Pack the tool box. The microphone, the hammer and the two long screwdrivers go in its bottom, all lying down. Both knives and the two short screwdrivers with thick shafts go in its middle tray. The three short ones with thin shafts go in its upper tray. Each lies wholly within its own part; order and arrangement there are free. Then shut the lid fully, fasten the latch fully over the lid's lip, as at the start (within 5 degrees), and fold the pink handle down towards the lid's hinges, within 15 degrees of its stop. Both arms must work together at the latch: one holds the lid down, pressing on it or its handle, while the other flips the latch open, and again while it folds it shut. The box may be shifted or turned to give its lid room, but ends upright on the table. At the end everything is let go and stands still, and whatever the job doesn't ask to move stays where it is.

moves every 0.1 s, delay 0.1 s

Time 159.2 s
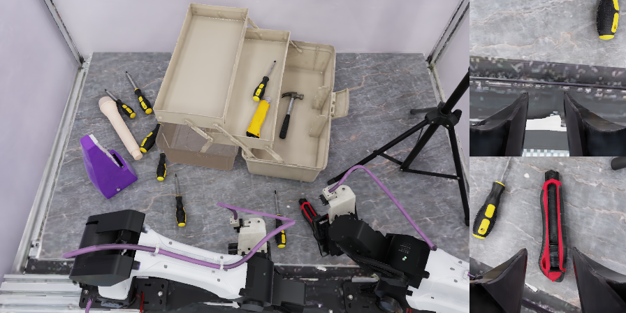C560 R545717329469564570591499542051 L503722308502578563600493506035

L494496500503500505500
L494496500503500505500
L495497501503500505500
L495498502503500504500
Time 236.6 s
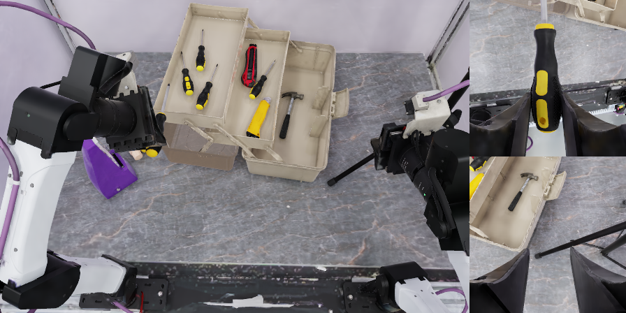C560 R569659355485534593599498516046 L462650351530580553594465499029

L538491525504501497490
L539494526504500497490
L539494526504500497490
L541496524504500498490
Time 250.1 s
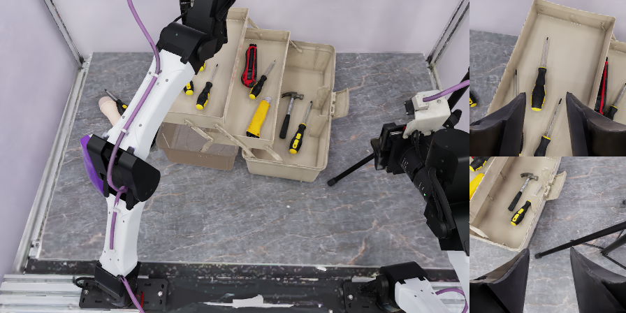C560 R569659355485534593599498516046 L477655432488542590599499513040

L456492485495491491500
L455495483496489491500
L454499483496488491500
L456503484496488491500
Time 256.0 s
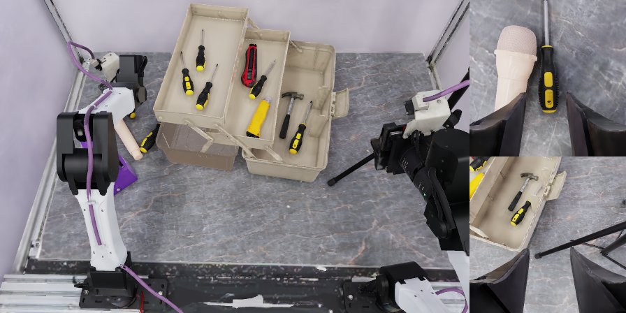C560 R569659355485534593599498516046 L411725431451565559575497566040

L501520505500503501500
L501518503499503501500
L500517502
L500514502
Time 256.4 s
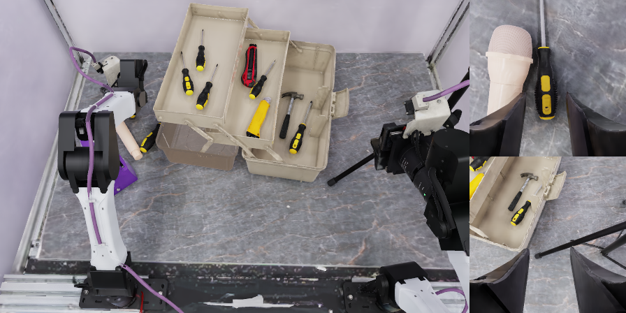C560 R569659355485534593599498516046 L412729432452564560576496565040

L500513503
L500515502
L500516501
L500516500
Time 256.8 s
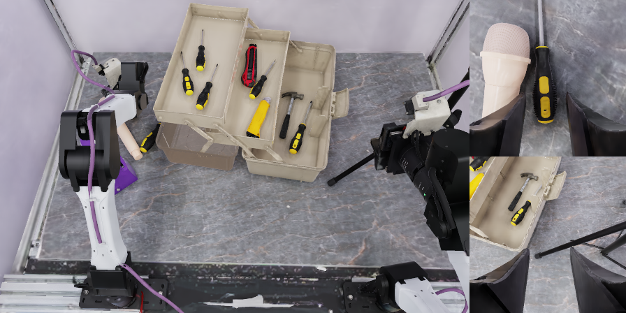C560 R569659355485534593599498516046 L412731432452563561576496565040

L500512500
L500509501
L500507501
L500506501
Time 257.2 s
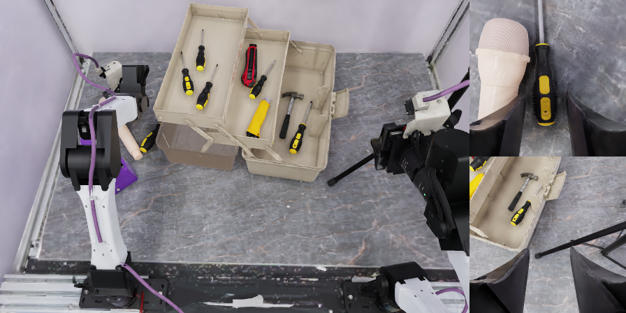C560 R569659355485534593599498516046 L412733432452563561576496565040

L500507501
L500507500
L500506500
L500503500
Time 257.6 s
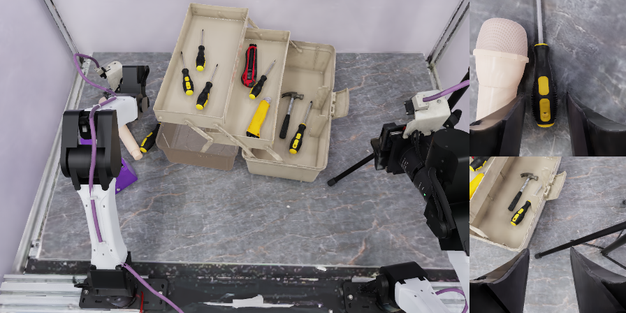C560 R569659355485534593599498516046 L412734432452564561577497564040

hold
hold
hold
L500499501500500500461
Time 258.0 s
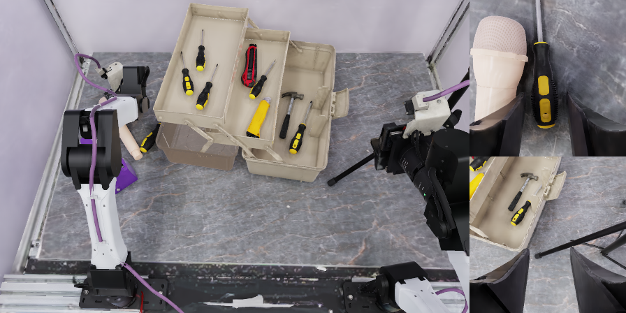C560 R569659355485534593599498516046 L412735432453564561578498563040

L500499501500500500461
L500499501500500500473
L500499500500500500476
L500499500500500500476
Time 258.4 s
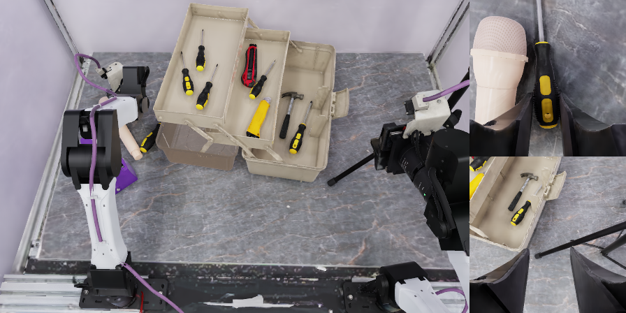C560 R569659355485534593599498516046 L412735432453564561578498563025

L500499500500500500476
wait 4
L500480501
L500461501
L501446511
L502433523502501499490
L503428537504503499490
L505438541503504499490
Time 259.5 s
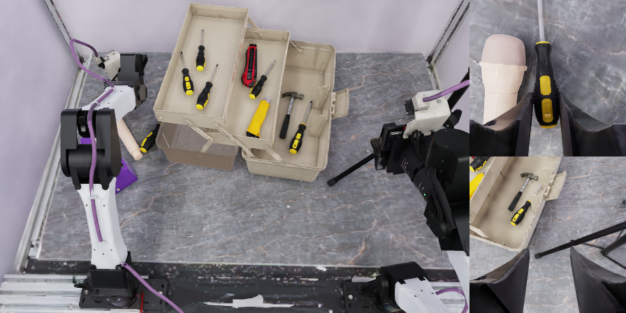C560 R569659355485534593599498516046 L412724437453565560578498563025

L508452532498506499490
L510466521493507500490
L515465501492509500490
L518452489494509501490
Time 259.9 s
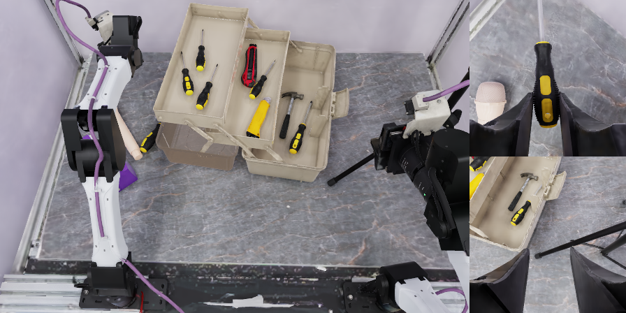C560 R569659355485534593599498516046 L414705451456561566580493559025

L523441477497510501490
L525429471501509502490
L522436477503507501490
L526427473507508502490
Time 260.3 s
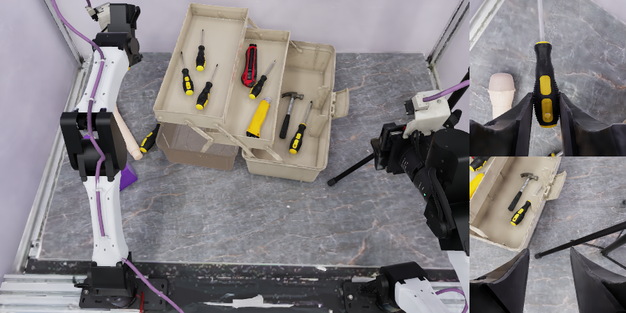C560 R569659355485534593599498516046 L416698446460565564584499554025

L527426469508508502490
L531428462507508503490
L535428457507509504490
L540433456507509505490
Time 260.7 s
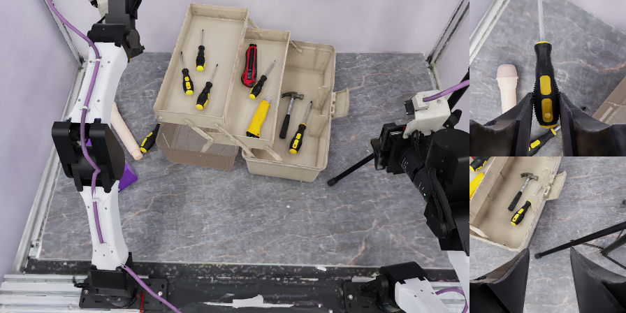C560 R569659355485534593599498516046 L423680439464561570588497548025

L541441455507508506490
L544448458506507507490
L546453460506507507490
L545460468506506506490
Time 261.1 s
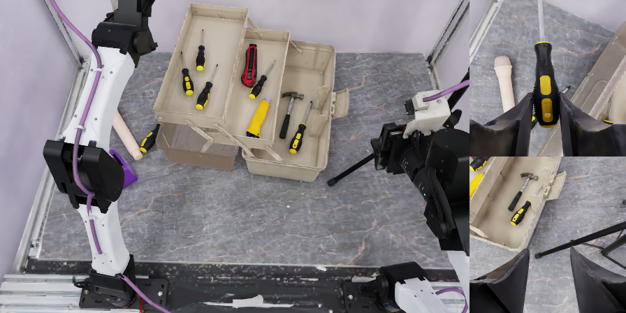C560 R569659355485534593599498516046 L437664428470555578592498538025

L542466473505505506490
L536469478505503505490
L535469481506502504490
L537469485507502502490
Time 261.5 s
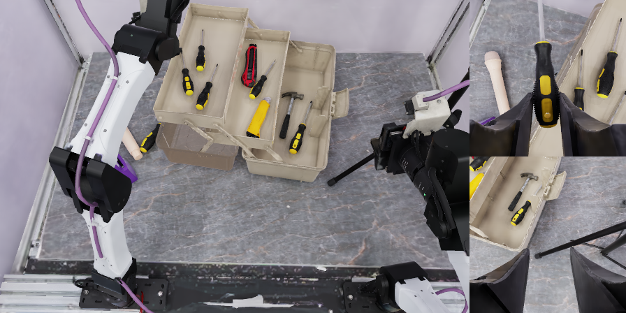C560 R569659355485534593599498516046 L452658421474553581596502529024

L538475487506502502490
L540485489505502501490
L542493490503502501490
L541496490503501501490
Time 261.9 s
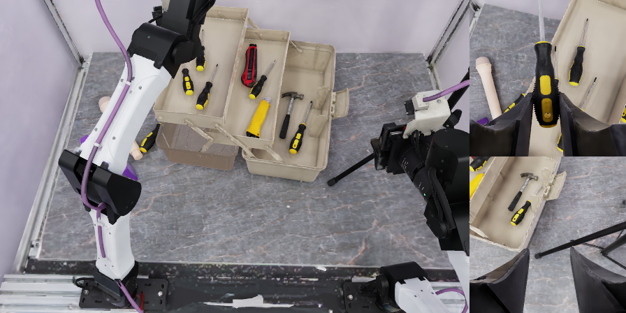C560 R569659355485534593599498516046 L465652418479548585597503523024

L542496490503501500490
L542497488503501500490
L539497487503501499490
L539500485503502499490
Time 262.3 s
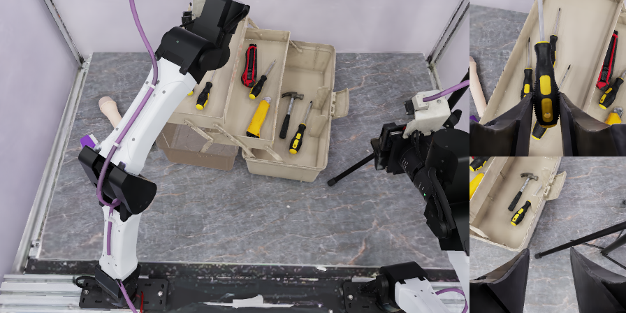C560 R569659355485534593599498516046 L480653415483548586598504517024

L539502483502502498490
L538503483502502498490
L538508482500502498490
L537512480499502498490
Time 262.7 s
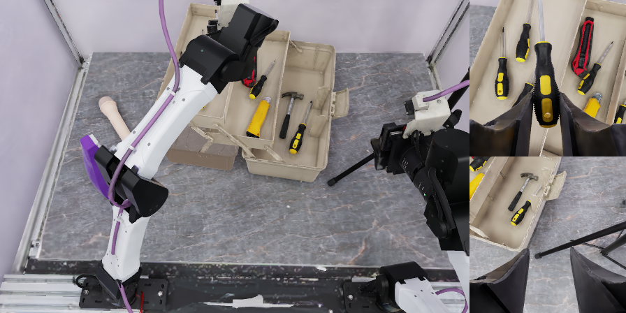C560 R569659355485534593599498516046 L493656410488548587599504511024

L534512479499502498490
L530516478498502498490
L526522477497502499490
L522530479495501500490
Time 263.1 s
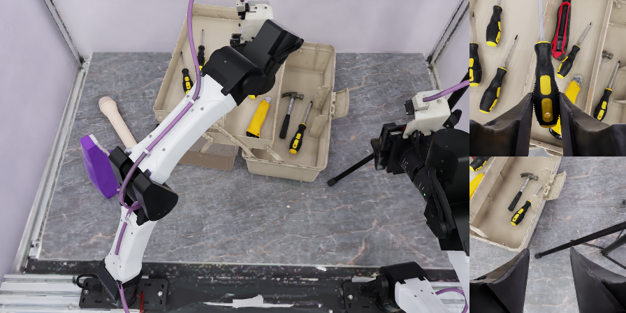C560 R569659355485534593599498516046 L504661404494551586600504505024

L514535487494499502490
L509531496495497501490
L504534502495496503490
L501543510494495506490
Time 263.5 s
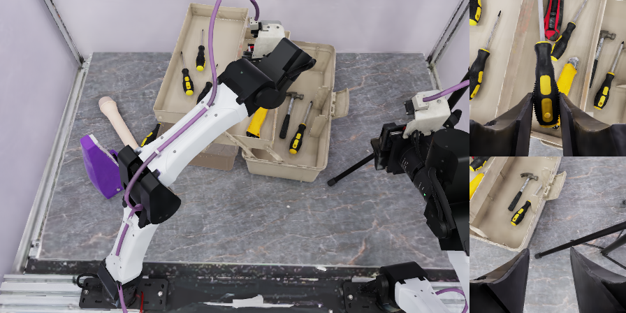C560 R569659355485534593599498516046 L508671400493556582600508503024

L498548515494494508490
L493544518495493508490
L488536518497493506490
L486525516500494503490
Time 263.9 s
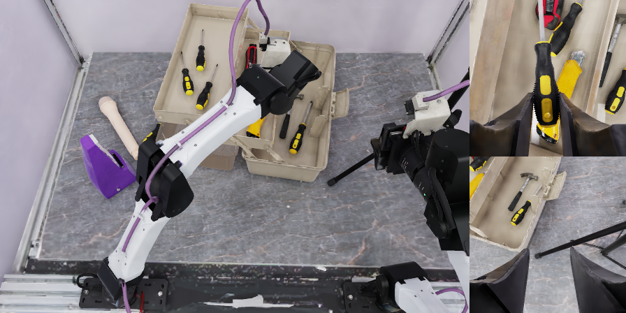C560 R569659355485534593599498516046 L508688404485562577598517505024

L490507510503495500490
L491508508504497500490
L493506506504498499490
L492507506504498499490
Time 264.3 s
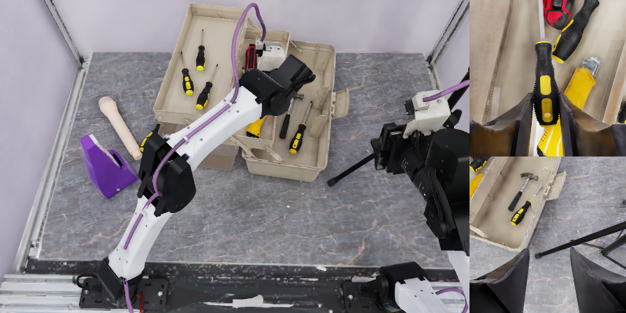C560 R569659355485534593599498516046 L505697407481564575598521507024

L492494506505498498490
L495488506506499496490
L496488504505500496490
L496489502505500497490
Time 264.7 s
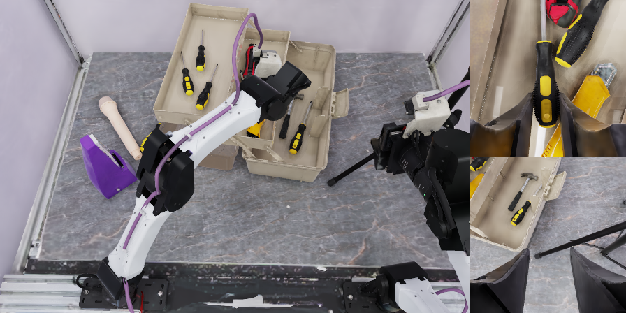C560 R569659355485534593599498516046 L503703409479563575597522509024

L496491502504500497490
L495493502503500497490
L495494502503500497490
L496494501502500497490
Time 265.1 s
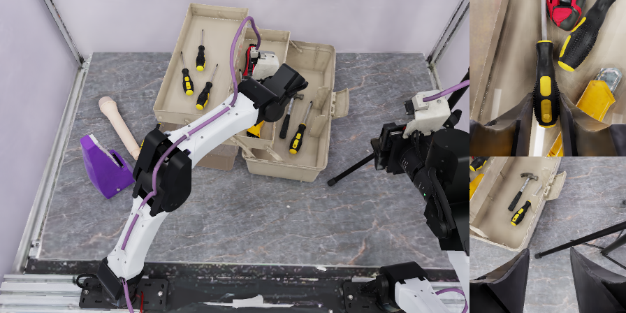C560 R569659355485534593599498516046 L502703410479562576597521510024

L496494500
L496494499
L496494497
L496494497
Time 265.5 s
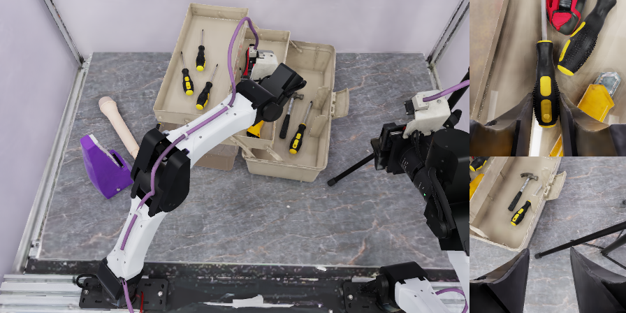C560 R569659355485534593599498516046 L502704411480561577598519510024

L496494497
L497494497
L498494497
L498494498
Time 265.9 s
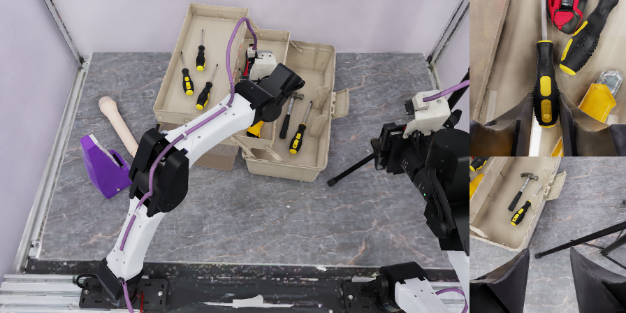C560 R569659355485534593599498516046 L502704411481561577598519510024

L499494498
L500494499
L500495500
L501497501
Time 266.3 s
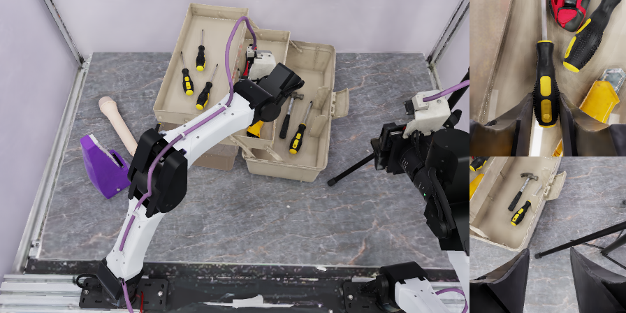C560 R569659355485534593599498516046 L501703410480562576598519510024

L501498501
hold
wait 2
L501500501501500500514
L501499501501500500512
